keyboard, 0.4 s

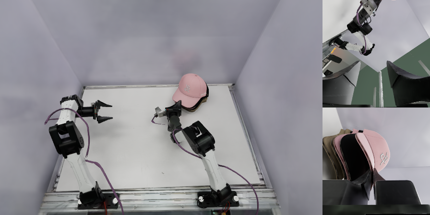R 110 873 635, 7 -9 99, -10 -99 -8, 5. L -288 780 502, 94 25 22, 1 -69 72, 59. Camera 985, 0 83 56, 100 1 0

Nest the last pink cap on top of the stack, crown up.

R> x5
